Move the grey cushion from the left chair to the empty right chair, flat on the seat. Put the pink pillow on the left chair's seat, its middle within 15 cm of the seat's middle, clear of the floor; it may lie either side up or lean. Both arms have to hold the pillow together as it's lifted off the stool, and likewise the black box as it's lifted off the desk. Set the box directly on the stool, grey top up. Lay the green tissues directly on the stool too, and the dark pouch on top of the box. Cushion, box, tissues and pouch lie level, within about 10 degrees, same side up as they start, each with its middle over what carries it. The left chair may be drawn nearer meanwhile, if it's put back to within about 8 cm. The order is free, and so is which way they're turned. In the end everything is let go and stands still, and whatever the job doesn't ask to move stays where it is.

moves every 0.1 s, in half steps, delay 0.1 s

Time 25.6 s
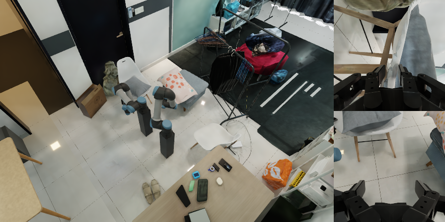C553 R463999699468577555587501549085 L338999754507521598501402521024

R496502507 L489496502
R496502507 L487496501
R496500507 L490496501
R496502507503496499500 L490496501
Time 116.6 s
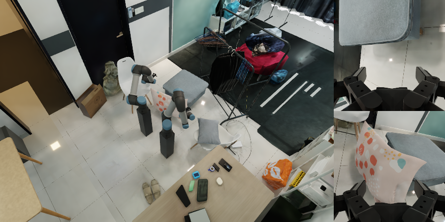C553 R549999651474551582584471545082 L442999823558574534451565442084

L447450412530496498500
L449444409527496498500
L452442408526496500500
L455438407528496501500
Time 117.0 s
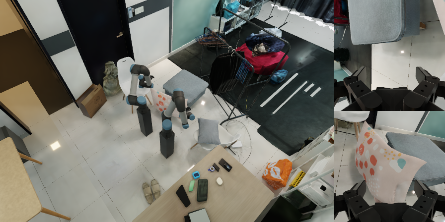C553 R549999651474551582584471545082 L433999807557566548452575454084

L458438409526496500500
L460436413524496499500
L463438417522496500500
L467440422521496501500
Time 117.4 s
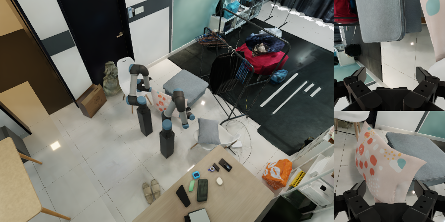C553 R549999651474551582584471545082 L426999790556558559454581465084

L470444429518498502500
L473450438516498501500
L478456448514498500500
L485464457512498500500
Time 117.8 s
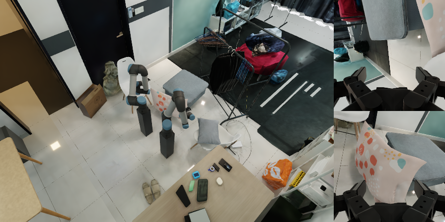C553 R549999651474551582584471545082 L421999776555551566454585474084

L487472468509498501500
L490482482
L494490494
L497496501
